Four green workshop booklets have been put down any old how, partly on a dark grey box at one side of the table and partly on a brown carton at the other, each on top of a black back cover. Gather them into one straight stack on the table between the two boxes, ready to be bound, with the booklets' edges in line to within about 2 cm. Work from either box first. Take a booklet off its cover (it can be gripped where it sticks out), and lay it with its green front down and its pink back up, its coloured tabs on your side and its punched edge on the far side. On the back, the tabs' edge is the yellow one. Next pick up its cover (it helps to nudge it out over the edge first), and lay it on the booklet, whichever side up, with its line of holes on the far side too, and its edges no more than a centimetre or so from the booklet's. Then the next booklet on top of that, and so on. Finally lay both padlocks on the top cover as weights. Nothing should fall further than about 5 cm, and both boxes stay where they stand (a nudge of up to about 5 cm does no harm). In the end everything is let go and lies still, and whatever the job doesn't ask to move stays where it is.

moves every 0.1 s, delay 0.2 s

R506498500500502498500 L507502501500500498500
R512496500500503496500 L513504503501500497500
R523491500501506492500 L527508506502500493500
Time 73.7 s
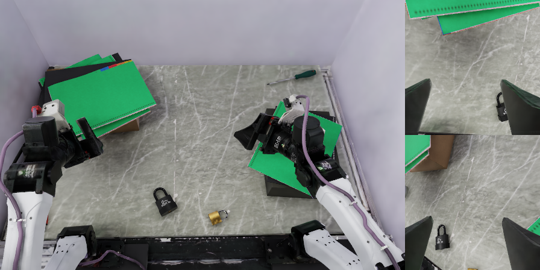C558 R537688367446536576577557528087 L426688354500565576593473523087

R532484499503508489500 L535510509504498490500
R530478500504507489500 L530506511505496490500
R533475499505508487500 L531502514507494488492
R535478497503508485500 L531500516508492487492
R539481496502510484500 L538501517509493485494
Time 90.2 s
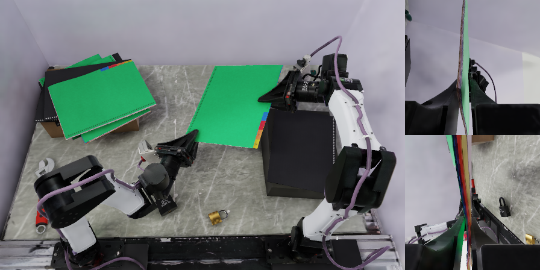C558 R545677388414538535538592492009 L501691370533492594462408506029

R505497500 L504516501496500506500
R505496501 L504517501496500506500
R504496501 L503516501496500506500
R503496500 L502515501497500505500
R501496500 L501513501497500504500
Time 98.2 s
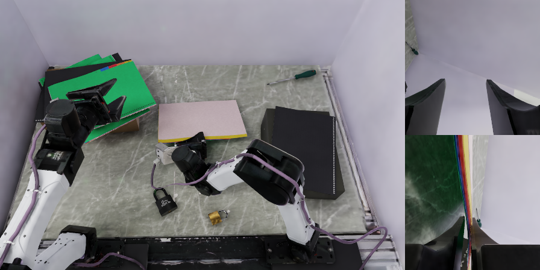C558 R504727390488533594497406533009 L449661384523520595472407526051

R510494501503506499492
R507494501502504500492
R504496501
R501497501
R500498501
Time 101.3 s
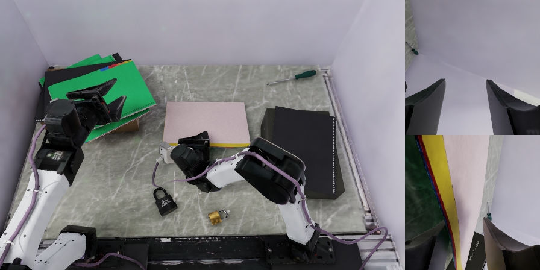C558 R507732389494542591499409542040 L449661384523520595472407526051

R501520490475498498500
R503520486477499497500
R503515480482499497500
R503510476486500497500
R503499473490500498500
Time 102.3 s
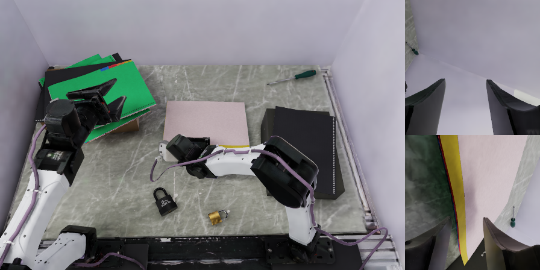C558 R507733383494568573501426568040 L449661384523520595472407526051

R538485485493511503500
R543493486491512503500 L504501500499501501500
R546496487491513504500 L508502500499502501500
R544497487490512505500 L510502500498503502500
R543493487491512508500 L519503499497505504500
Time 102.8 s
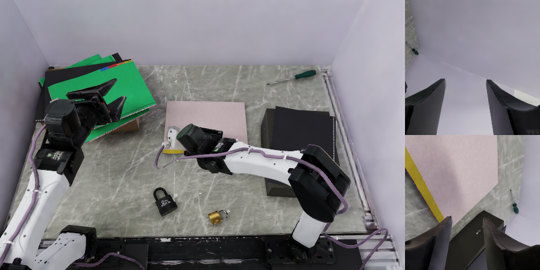C558 R515715380492565576520426565040 L449662383523520595472408526051

R541491487491512510500 L527504500495506506500
R537496486491511509500 L530506499494507507500
R535499485491510508500 L534510499493507508506
R532501485491509508500 L535513498492507510506
R533503484490509508500 L539515498491508511500
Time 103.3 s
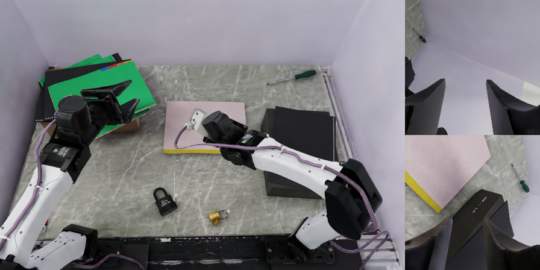C558 R530704380495563577542431559040 L460661382532524592478408532052

R524506485490507505500 L529513499493506510500
R525506486491507506500 L527515499494505510500
R524506485491507507500 L528516498494505510500
R528503485491508509500 L537516496493507511500
R523504486492507507500 L530513498495506509500
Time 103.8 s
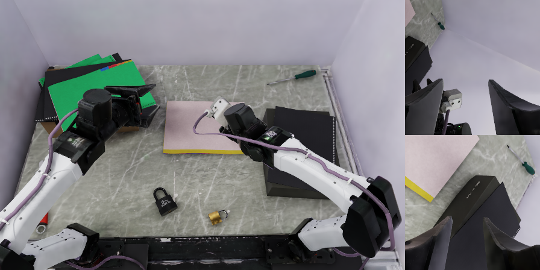C558 R540698379496563578558438553040 L474664380540535585490410542057

R522504485492507507500 L528515498495505509506
R520506484491507507500 L529517497495505509506
R524504484491508509500 L537518495495507510500
R520505486492506507500 L530515496496506509500
R519503485493506508500 L528518496497505509500
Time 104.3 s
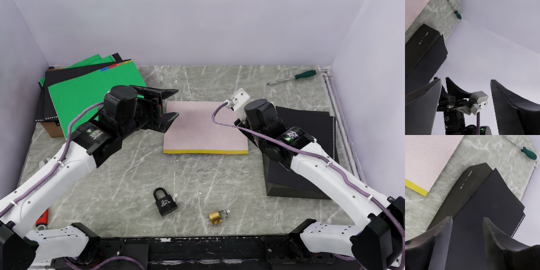C558 R550692377497561579571446545040 L489668377545544578502412548062

R517502485493506509500 L528518495497504509500
R520501484492508511500 L535520493497506509500
R517503486492506509500 L529518494498505508500
R515501486493506509500 L527519495498504508506
R513497486494506510500 L527520494498504508506
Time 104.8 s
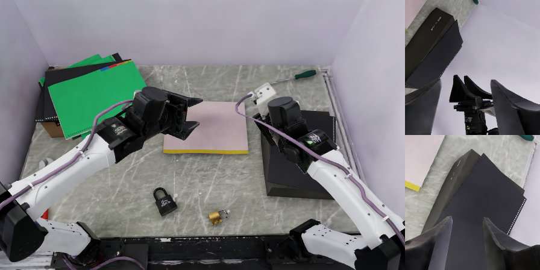C558 R560687374500560580582454534040 L504672373550551570514415551062

R516493485495508512500 L534520492498505508500
R513494488496506510500 L528519493499505507500
R512493487497506511500 L526521492498504507500
R511494486496506511500 L526521492499504507500
R514493485496507513500 L532522490499505507500
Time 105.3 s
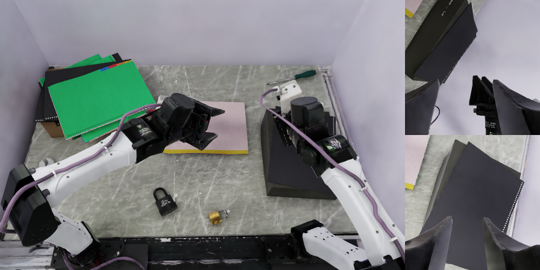C558 R569683371504558581591464522040 L516679369553556564524418552067

R510494488496506511500 L527520491499504506500
R509493487497505511500 L526523490499504506506
R507494486497505511500 L526521491500504505506
R511493485497507513500 L531522490500504505500
R508494488497506511500 L526519492500503504500
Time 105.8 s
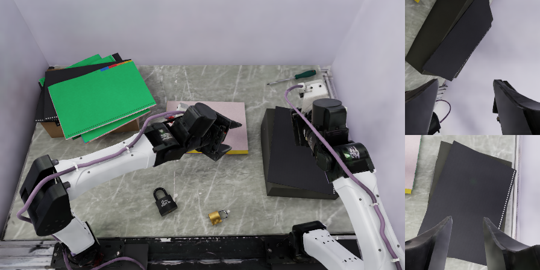C558 R576678367507555583596473510040 L527685363554561558532421552069

R506494488497505511500 L528520491500504504500
R505495488497505512500 L529519491501503503500
R508493486497506513500 L534520491501504503500
R506495489497505511500 L527518493501503503500
R501495490497503511500 L528520491501503503506
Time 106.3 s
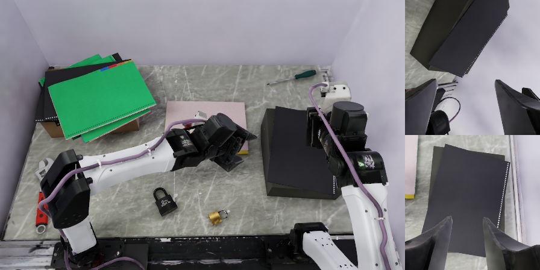C558 R583672363511553584599485497040 L538693357555565552541424551073

R498498492497502510500 L529519491501503502506
R499498491497502510500 L535521490502504502500
R499500494496502509500 L528519493502503502500
R496502496496500507500 L528522491501503502500
R494503498496498506500 L528522493501503502500
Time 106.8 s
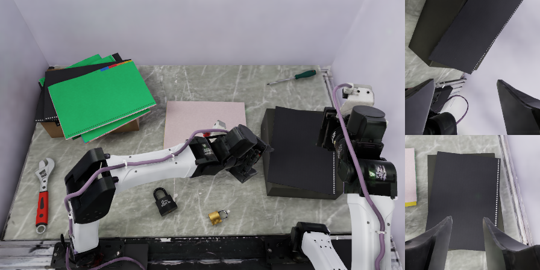C558 R587667359516549586599494486040 L550701351557567547547426548078

R494504498495498506500 L535523493502503502500
R494504498495498505500 L528521495502503502500
R494504499495497505500 L528525493502503503506
R493505500495497504500 L528525492502504503506
R493506500495497504500 L533525492502504502500
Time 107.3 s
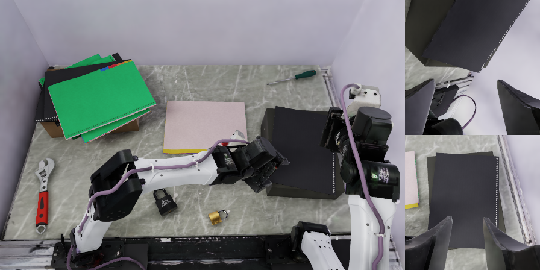C558 R588666358516549586599497483040 L561709346558569543552428546079

R493505500495497503500 L525525495502503503500
R494505500495497503500 L521526495501503503500
R495505501496498503500 L518523496502503503500
R496506501496498502500 L519519497502503502500
R497505501497499502500 L515520497502503503500
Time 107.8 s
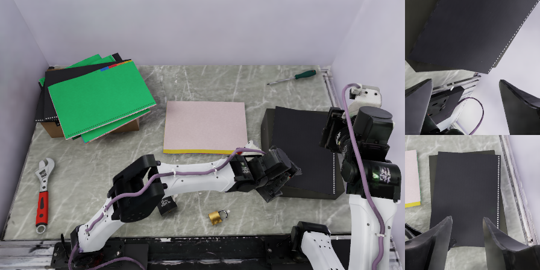C558 R588666357515550585599498484040 L572716343559570540555429544083

R499502500 L512520497501503503500
L508517497501503503500
R500498500 L506515498501502503500
R500498500 L505515497501502503500
L506515497501503503500
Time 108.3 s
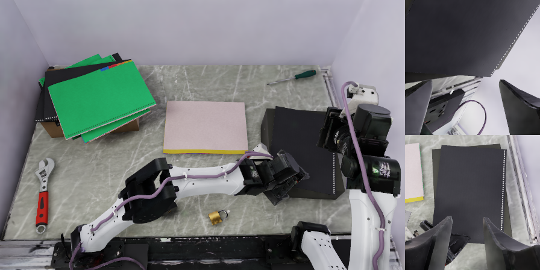C558 R586668357512554583599500486040 L577720342559570539556429542083

R501498500 L506517497501503504500
R501498500 L506518497501503504500
R501498500 L503516497500502504500
L499515497500502504500
L498513497500502504500
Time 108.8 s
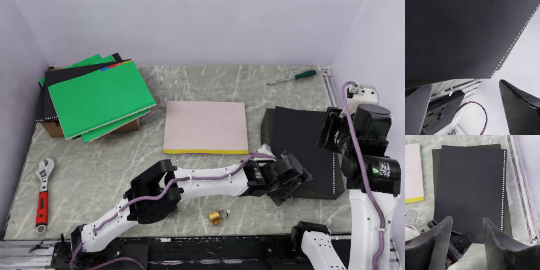C558 R586668357512554583599500486040 L580722341560570539557428540083

L498512498500502504500
L498512498500501504500
L498512498500501504500
L497512498500501503500
L497510499
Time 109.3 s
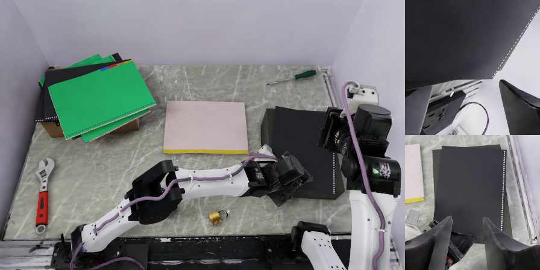C558 R586668357512553584599500486040 L581723341560570539558429540083

L498505500
L498503500
L498503500
L498503500
L498503500
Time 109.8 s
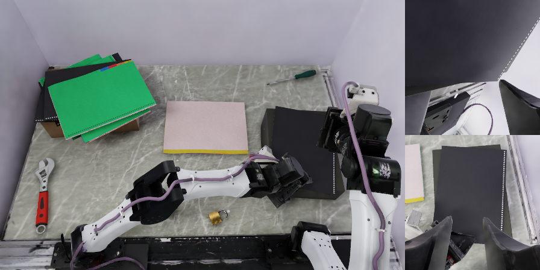C558 R586668357512553584599500486040 L580725341559571538559430539083

L498503500
L499503499
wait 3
L500502501
L501505500
L501512500
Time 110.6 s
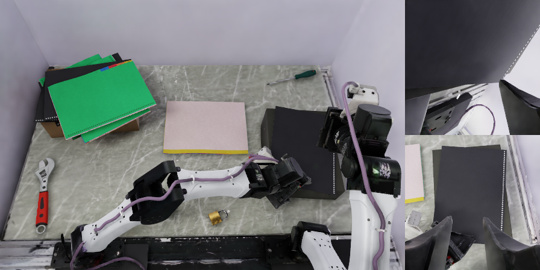C558 R586668357512553584599500486040 L580726340558572538560431540083

L502516500
L503522501
L503525501
L503520501
L498522501
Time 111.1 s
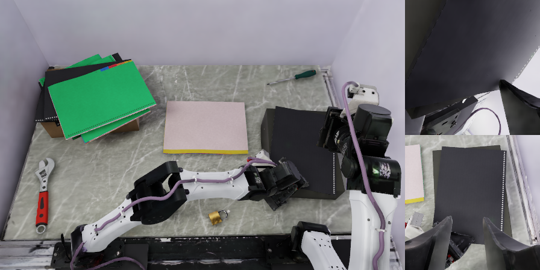C558 R586668357512553584599500486040 L579730340558572538560430540084

L492521500
L487521500499500504500
L479520499499501505500
L471520500498501507500
L464519500498501509500
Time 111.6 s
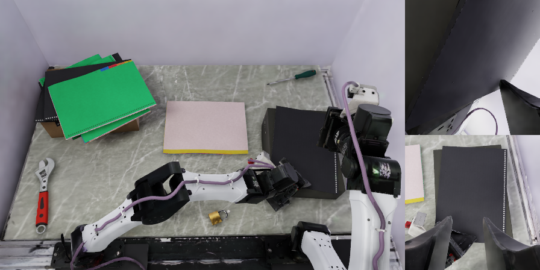C558 R586668357512553584599500486040 L581731341563566540554425538084

L461517503498500510500
L458517505498500511500
L457517507498499510500
L458516508498499510500
L459516509498499510500
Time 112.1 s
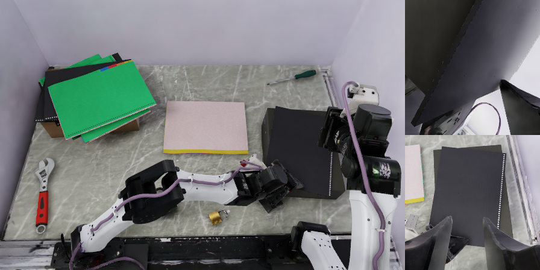C558 R586668357512553584599500486040 L575731340565565539553424537085

L464513508498499510500
L467512508498499510500
L473502507498499510500
L477492506499499509500
L479482506499498509500
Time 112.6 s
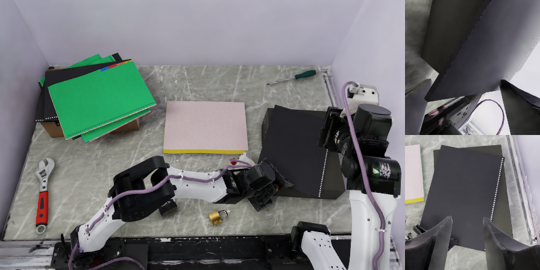C558 R586668357512553584599500486040 L568731340565566538554425538085

L482473505499498507500
L481468508500500503500
L482464511502501498500
L476463515505505490494
L470467516506508484494
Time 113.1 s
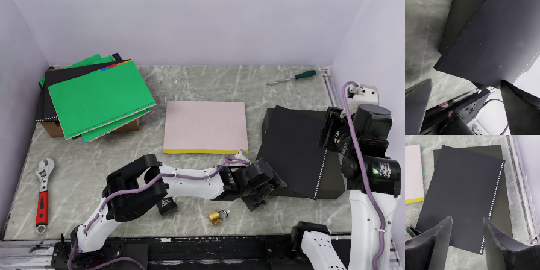C558 R586668357512553584599500486040 L562730340559572536561431539085

L469471517508511478489
L475468519510514473492
L483465519513515469488
L489461518514516466492
L496459520516516464488
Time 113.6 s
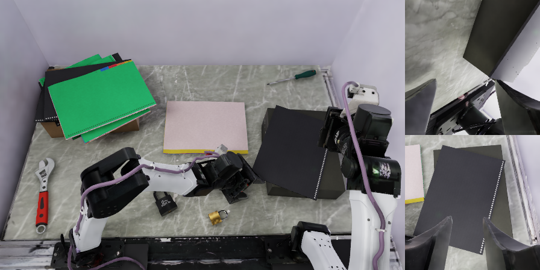C558 R586668357512553584599500486040 L546731344568566532557425533072

L499458522517516463493
L502464528517515464489
L501475527515513468493
L502478520513511474494
L503476516512509477492
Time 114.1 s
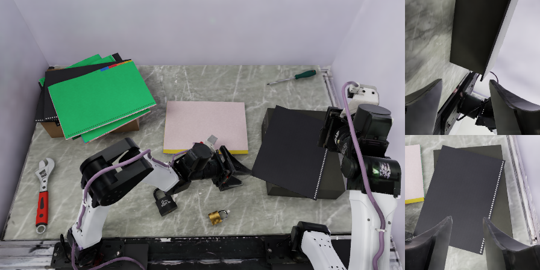C558 R586668357512553584599500486040 L541728353589537527533407518056

L506471514512508479493
L506472516511507480495
L505474518509505483500
L503477517508504485500
L503478515507503486500
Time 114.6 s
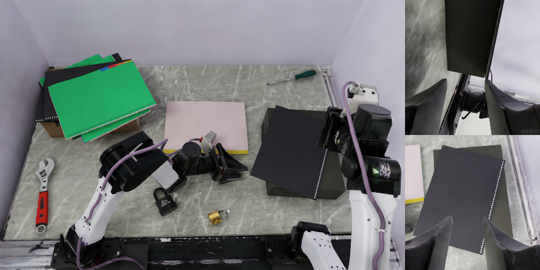C558 R586668357512553584599500486040 L540730358596518521517402509047

L503480515506503487500
L502483515506503488500
L502483514505502490500
L501482512505502491500
L502482509504501493500
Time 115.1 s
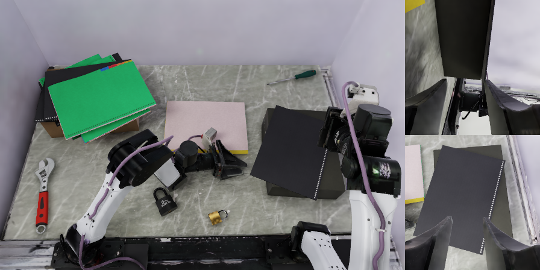C558 R586668357512553584599500486040 L540730361598509519508400505047

L502482509504501494500
L501484509503500495500
L501485509503500495500
L501486508503500495500
L501491505502500497500
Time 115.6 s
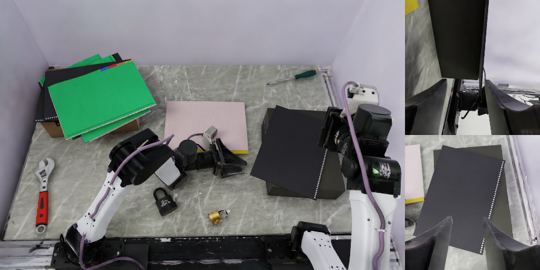C558 R586668357512553584599500486040 L541728362598505518504400503047

L500496501
hold
L500502499
L500502499
L500502499
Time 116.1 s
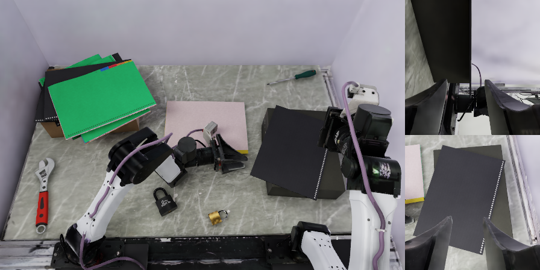C558 R586668357512553584599500486040 L541725364598501518501400501047

L500502499
L500502499
L500502499
L500502500
L500502500
L500502499
L500502499
L500502500
L500502500
L500502499
L500502499
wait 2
L503501499499501500500
L506500499500503500500
L514498500500504500500
L522497501500506500500
L531495502500505499500
L536496501500505499500
L536499500500503500500
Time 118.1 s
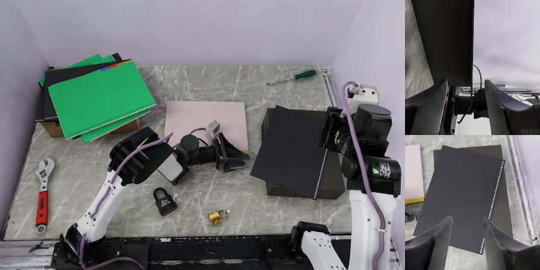C558 R586668357512553584599500486040 L544725365599501517501400501047

L533501503
L524501506
L518500508499498500500
L511499508499497500460
L507499507500497500460
